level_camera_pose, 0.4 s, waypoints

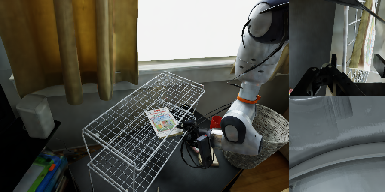R 222 674 616, -70 45 56, -36 -89 27, 64. Camera 870, 4 60 80, 100 -7 0
R556669404430545556464411527064

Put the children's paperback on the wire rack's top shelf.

R555670404431548554462412530064
